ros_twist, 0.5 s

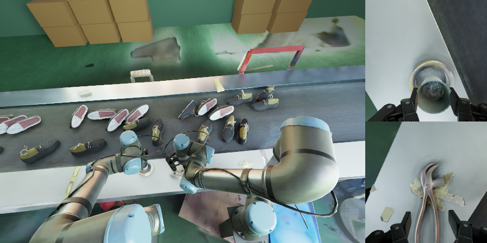R 310 -6 54, 0 0 -100, 87 50 0, 64. L 342 242 67, 0 0 -100, 91 -40 0, 52. Camera -69 3 978, 63 -2 -78, -8 -100 -3

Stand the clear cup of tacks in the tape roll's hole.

right_twist: {linear: {x: -0.005, y: 0.009, z: -0.052}, angular: {x: 0.00, y: 0.00, z: 0.00}}
right_gripper: {position: 0.064}
left_twist: {linear: {x: 0.000, y: 0.001, z: -0.030}, angular: {x: 0.00, y: 0.00, z: 0.00}}
left_gripper: {position: 0.012}
